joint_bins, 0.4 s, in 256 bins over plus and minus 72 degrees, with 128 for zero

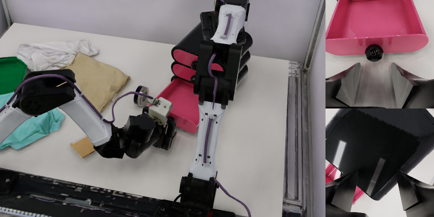R joints -2 115 112 -49 -17 -18, 501 -284 207, 60 28 -75, 39 -92 -3, 73. L joints -71 136 72 46 -49 -10, 293 -164 25, 91 -35 -22, -37 -93 -6, 55. Camera -659 -363 1048, 70 15 -70, 21 -98 0

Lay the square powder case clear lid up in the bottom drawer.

128 77 56 170 98 127 254 132 97 94 121 160 142 255
